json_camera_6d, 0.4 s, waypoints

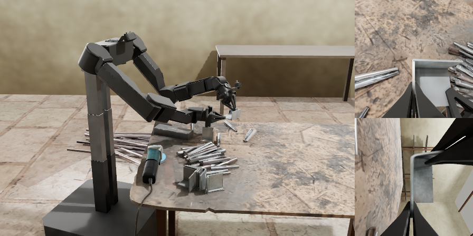R 238 -2 1907, 97 8 -22, 0 -94 -34, 3. L 296 -48 1939, 42 86 -29, -69 10 -72, 3. Camera 804, 0 -94 -34
{"right": {"position": [0.238, -0.002, 1.907], "rotation": [0.236, -0.334, 0.913, 0.002, -0.939, -0.344], "gripper": 0.003}, "left": {"position": [0.296, -0.048, 1.939], "rotation": [0.586, -0.504, -0.634, -0.690, 0.100, -0.717], "gripper": 0.003}}

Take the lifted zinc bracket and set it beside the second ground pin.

{"right": {"position": [0.237, -0.002, 1.907], "rotation": [0.236, -0.334, 0.912, 0.002, -0.939, -0.344], "gripper": 0.028}, "left": {"position": [0.295, -0.046, 1.941], "rotation": [0.590, -0.507, -0.628, -0.688, 0.092, -0.720], "gripper": 0.000}}
